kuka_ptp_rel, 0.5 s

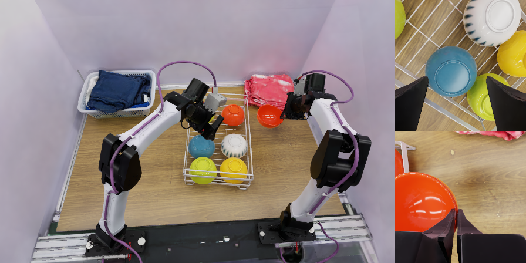R joints -15 102 83 -35 -14 1, 433 -376 145, 60 9 -79, -14 -97 -22, 5. L joints -39 120 112 -50 17 9, 363 -42 161, 21 -54 -81, -82 -55 15, 83. Camera -134 25 896, 56 -3 -83, -6 -100 0

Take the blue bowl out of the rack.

R: PTP_REL {A1 -0.23, A2 1.43, A3 -3.45, A4 5.16, A5 1.30, A6 -1.23}
R: GRIP(0.0)
L: PTP_REL {A1 -1.63, A2 2.79, A3 3.14, A4 -2.63, A5 -3.64, A6 3.24}
L: GRIP(83.0)
